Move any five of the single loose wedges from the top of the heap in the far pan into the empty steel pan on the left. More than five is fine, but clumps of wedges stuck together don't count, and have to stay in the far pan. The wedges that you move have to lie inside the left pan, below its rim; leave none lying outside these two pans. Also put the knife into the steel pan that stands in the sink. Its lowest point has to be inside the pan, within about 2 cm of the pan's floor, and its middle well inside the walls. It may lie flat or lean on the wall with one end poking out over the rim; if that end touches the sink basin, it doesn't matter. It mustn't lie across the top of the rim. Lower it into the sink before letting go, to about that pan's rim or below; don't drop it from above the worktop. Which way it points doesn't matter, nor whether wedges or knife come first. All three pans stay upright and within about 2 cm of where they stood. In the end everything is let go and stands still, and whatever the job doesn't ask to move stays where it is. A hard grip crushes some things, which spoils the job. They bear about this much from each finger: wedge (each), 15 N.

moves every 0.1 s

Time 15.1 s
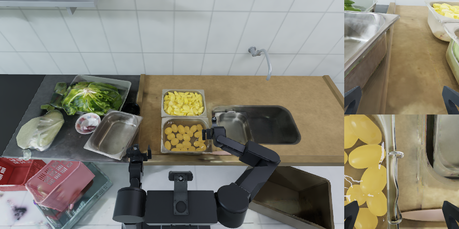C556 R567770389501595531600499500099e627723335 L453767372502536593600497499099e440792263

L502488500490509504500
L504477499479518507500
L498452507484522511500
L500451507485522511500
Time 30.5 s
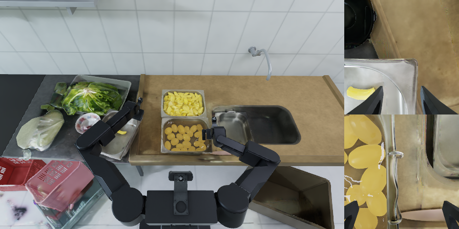C556 R567770389501595531600499500100e627723335 L448760419506598518594501466045e402700347

L558489534503499499500
L557489535503499499500
L556490535503499499500
L555489536503498499500
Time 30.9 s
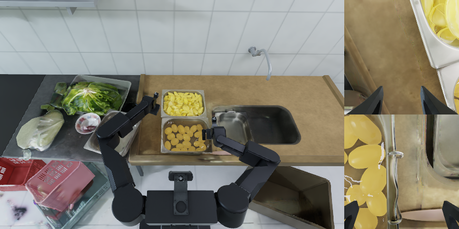C556 R567770389501595531600499500100e627723335 L473760430507598519594500465045e423701360

L555489536503497499500
L555488538503497499500
L544496532503498499500
L532503528503496499500
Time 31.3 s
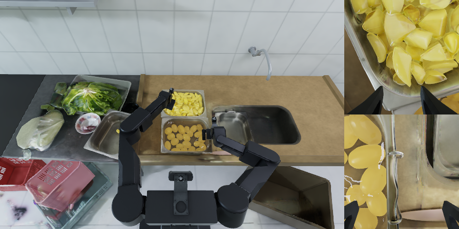C556 R567770389501595531600499500100e627723335 L497761441508597521593500464045e448702367

L508515518501496500500
L493524511501496500500
L488521504500497501500
L489511501
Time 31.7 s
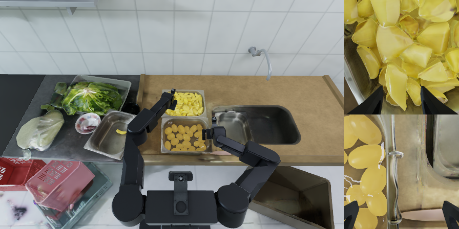C556 R567770389501595531600499500100e627723335 L499768444508597522594499466045e455705368

L493496504
L494494504
L494493504
L495495503
L495496503
L496496503
L496496502
L496496502
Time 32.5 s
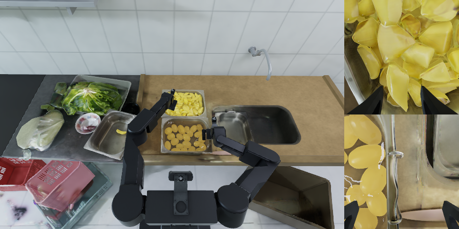C556 R567770389501595531600499500100e627723335 L499768444508597522594500467045e455705368

L497498501
L497500501
L497501500
L498501500
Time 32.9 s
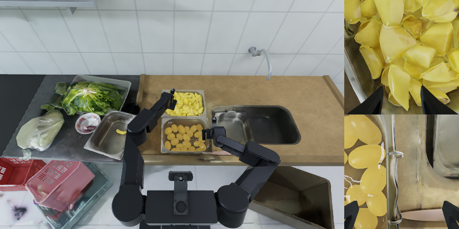C556 R567770389501595531600499500100e627723335 L498767445508597523594500467045e455705368

hold
hold
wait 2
L500508501500499500500
L499515502500498500500
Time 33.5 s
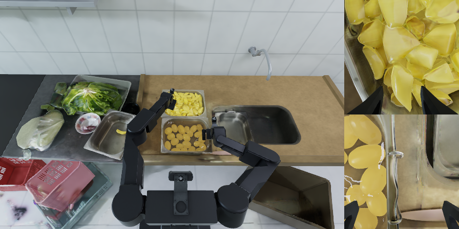C556 R567770389501595531600499500100e627723335 L497767446508597524595500468045e455705368

L501519500
L505519498
L511520494
L512519493
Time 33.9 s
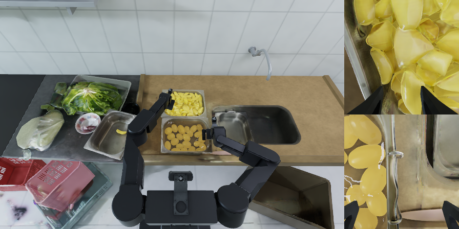C556 R567770389501595531600499500100e627723335 L495770447507597525595501470045e456706368

L512515494
L510513494
L510513494
L510513494
L510513493498501499494
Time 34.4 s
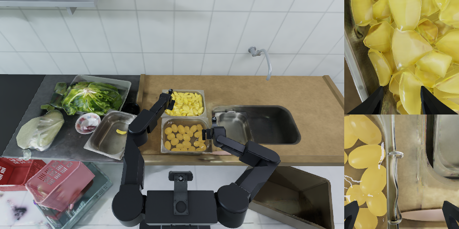C556 R567770389501595531600499500100e627723335 L495771447507596525595501470045e456707368

L510513493498501499494
L510513493
L508513493
L507512493
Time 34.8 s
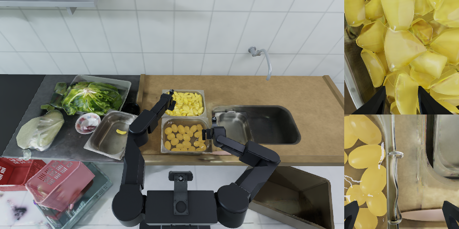C556 R567770389501595531600499500100e627723335 L497773447508597525595500469039e457708368

L503509495
L502500500500500500494
L501494502501500500494
L502494502
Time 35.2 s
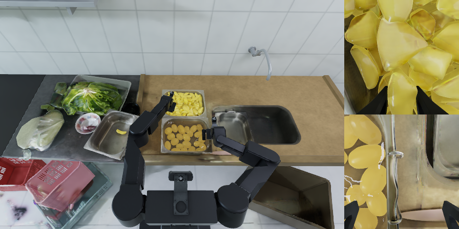C556 R567770389501595531600499500100e627723335 L497775445508597523595500469033e457709368

L502494502
L502494502
L502494502
L502495502501500500495
L501497501500500500495
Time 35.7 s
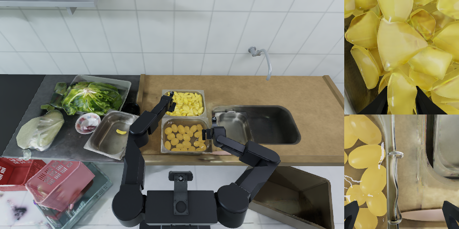C556 R567770389501595531600499500100e627723335 L498775445508597523595500469031e457709368

L502498500
L501498501
hold
hold
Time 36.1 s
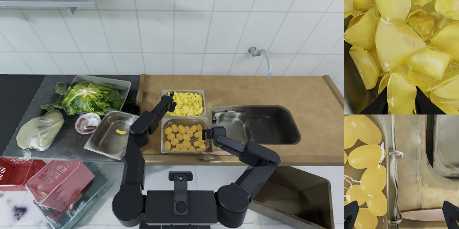C556 R567770389501595531600499500100e627723335 L498775445508597523595500469030e458709368

hold
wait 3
L499495501
L498490502
L497483502
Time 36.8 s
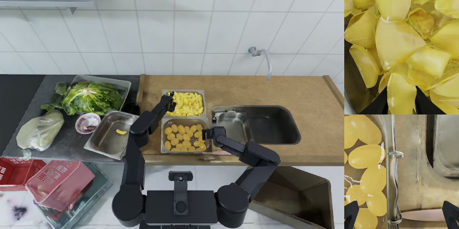C556 R567770389501595531600499500100e627723335 L498775445507597522595500469030e458709368

L498476503
L497464504
L496457503
L493468504
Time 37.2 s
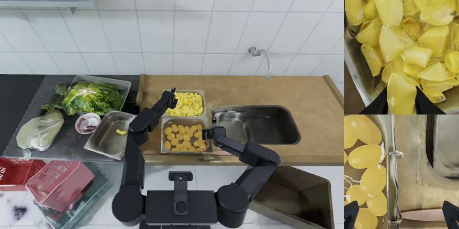C556 R567770389501595531600499500100e627723335 L499763445506597523595502468030e457703368

L490485504
L490499502
L491501501
L492501501
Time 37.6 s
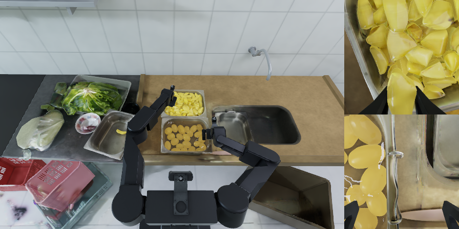C556 R567770389501595531600499500100e627723335 L497761446506597524595502469030e456701368

L496500500
hold
hold
hold
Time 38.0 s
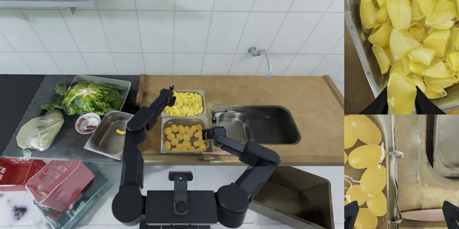C556 R567770389501595531600499500100e627723335 L497760446506597524595501469030e453701367

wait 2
L484499489
L468498478
L450497467
L447496462
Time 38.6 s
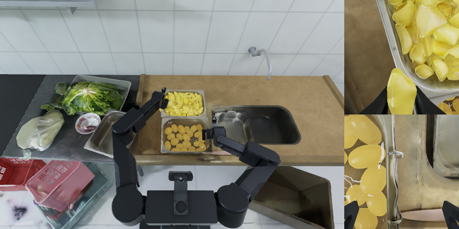C556 R567770389501595531600499500100e627723335 L481759439505597524596501473030e434701364

L453496457500505500500
L456497456500505500500
L453498457500504500500
L449498457
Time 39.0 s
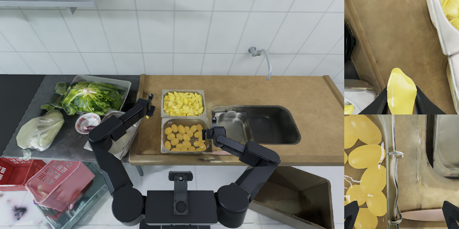C556 R567770389501595531600499500100e627723335 L461757423506597524595501469030e409700352

L448499457
L449499457
L450499458
L448500458
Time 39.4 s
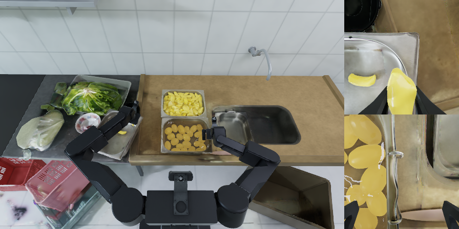C556 R567770389501595531600499500100e627723335 L442756409507597524595501469030e391698337

L448503458
L447507459499501500500
L454526464
L460543469
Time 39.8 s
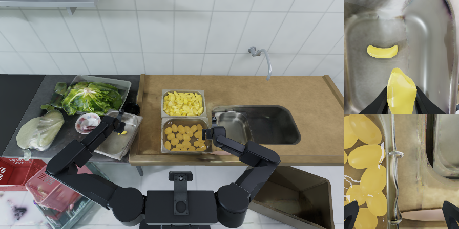C556 R567770389501595531600499500100e627723335 L420759394508596525595500468030e377698316

L474560476
L482567483
L489558489497500502500
L489545492498500502500
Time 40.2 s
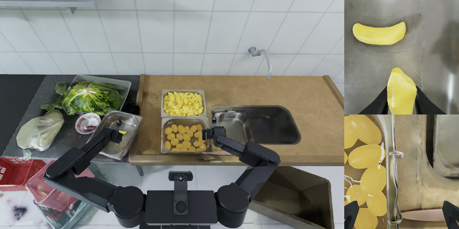C556 R567770389501595531600499500100e627723335 L414778388509597524595499468030e375703312

L495526498
L497518498
L499511500499501502513
L501508501499501502513
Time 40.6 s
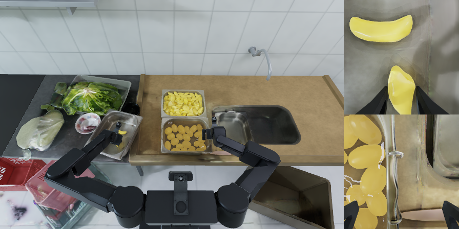C556 R567770389501595531600499500100e627723335 L412783387509596525595499468038e376704312

L502508500499501501509
L503508500
L502508500
L502508500
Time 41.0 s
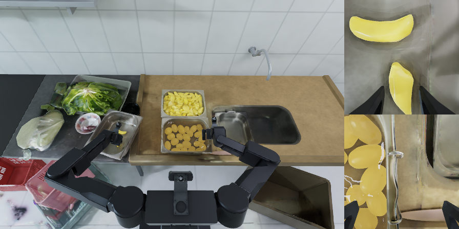C556 R567770389501595531600499500100e627723335 L412784387509597524595499468042e376705313

L502506500
L502503500
hold
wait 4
L504480502
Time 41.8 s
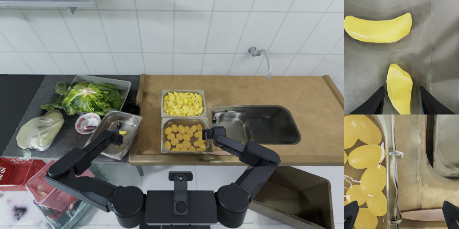C556 R567770389501595531600499500100e627723335 L413785387508597523595500468042e376705313

L507460504
L517438511502501499500
L523422519504502498500
L538431526505502498515
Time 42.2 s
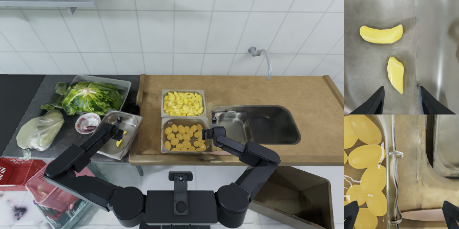C556 R567770389501595531600499500100e627723335 L416767390505598520595501468045e377701315

L552445532504502498515
L567467534502505498508e527500548
L568478537503504498500e533502552
L564489537502502498500
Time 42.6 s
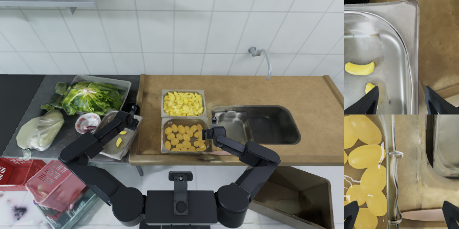C556 R567770389501595531600499500100e627723335 L441758402508597521593500464056e388700332

L560493537
L559493538
L560491539502501500500
L559490540
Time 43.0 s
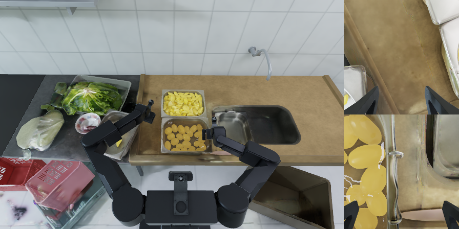C556 R567770389501595531600499500100e627723335 L463758413509597521592499462056e404702349

L558490541
L556492541502499500500e563489532
L556492541e567488528
L555491540500499500500
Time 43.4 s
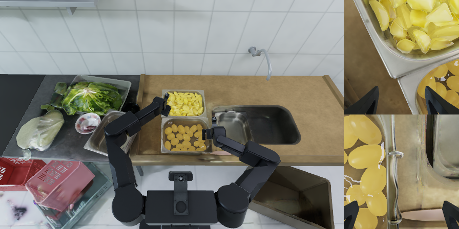C556 R567770389501595531600499500100e627723335 L491759429509597522591500460056e432701363

L557491541
L546499535
L535505530501497499500
L512518519501496499500
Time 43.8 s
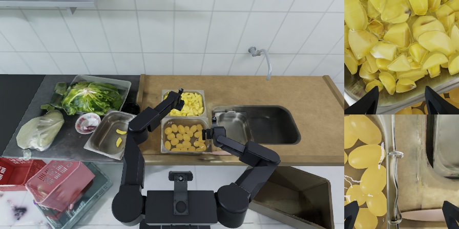C556 R567770389501595531600499500100e627723335 L511760440510597523591501458056e458701368

L497527511500495500500
L491524502498497500500
L493513500
L500497501
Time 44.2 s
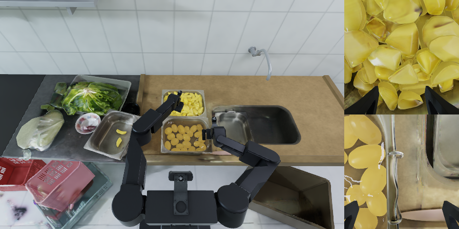C556 R567770389501595531600499500100e627723335 L509768441509597522592500461056e461705368

L501494501
L501494502
L501494501
L501496501
L501497501
L500498501
L500498501
L500498501
L500498501
L500498501
L500498500
L501498500
L501498500
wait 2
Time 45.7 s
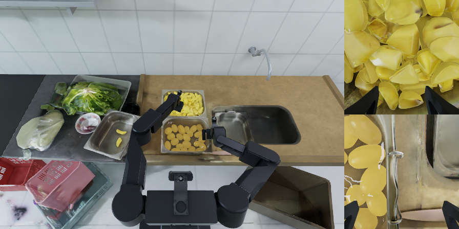C556 R567770389501595531600499500100e627723335 L509767442509597522592500461056e461705368

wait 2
L501507501
L503515502
L503519501
L501519499
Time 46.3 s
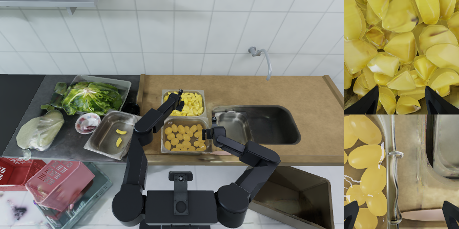C556 R567770389501595531600499500100e627723335 L511768444510596525592500461056e464705368

L497520497
L496521496
L497518496
L498516496
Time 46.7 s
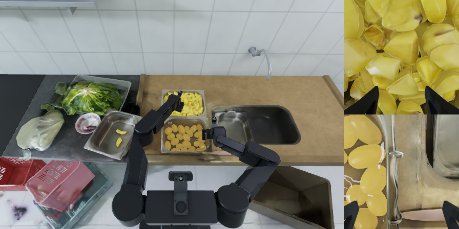C556 R567770389501595531600499500100e627723335 L511770444510596524592500461056e464707368

L498514496
L498513496
L498512496499501501495
L499512496499501501495
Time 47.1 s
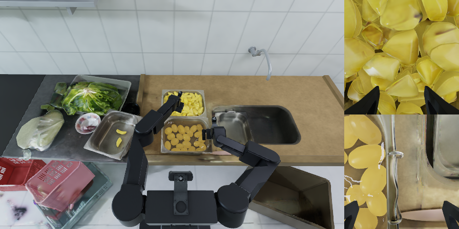C556 R567770389501595531600499500100e627723335 L511771443510597524592500461054e464707368

L498510497
L498505499
hold
hold
L499501500500500501494
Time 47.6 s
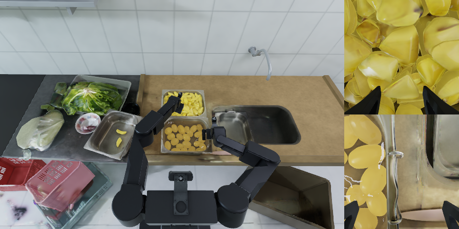C556 R567770389501595531600499500100e627723335 L511774443510597523592500461050e464708368

L499501500500500501494
hold
hold
hold
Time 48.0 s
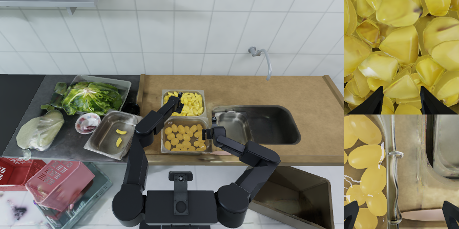C556 R567770389501595531600499500100e627723335 L511774443510597523592500460045e465708368

hold
L500500500500499500495
L501500500500500500495
hold
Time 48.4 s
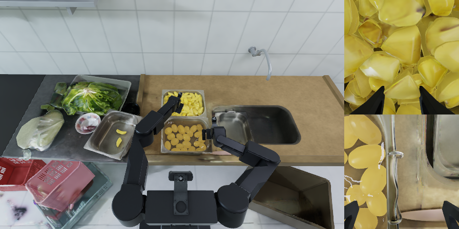C556 R567770389501595531600499500100e627723335 L510774443509597523592500461042e465708368

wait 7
L500495500
L499491501
L499483502
L497475503
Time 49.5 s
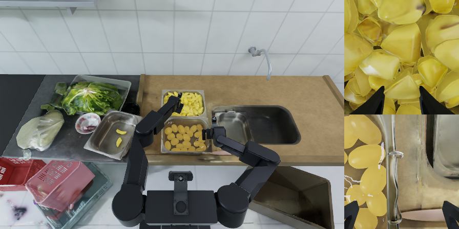C556 R567770389501595531600499500100e627723335 L510774442509597522592501461042e465707368

L498464503
L498450504
L493458509503499498500
L491475508502498498500
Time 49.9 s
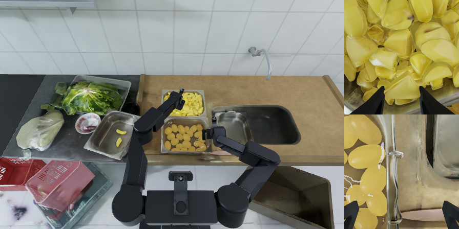C556 R567770389501595531600499500100e627723335 L512762442507597523591503459042e464702368

L491491504500498498500
L492492504
L493492504
L492492504
